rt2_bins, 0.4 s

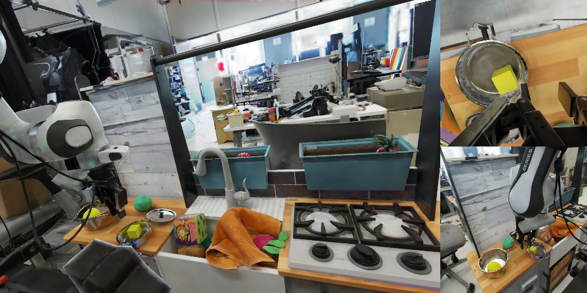R 568 190 81, 1 1 -100, 16 99 1, 39. Camera 184 -382 411, 86 41 -30, 37 -91 -19

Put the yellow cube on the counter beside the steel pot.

0 129 106 113 126 129 170 142
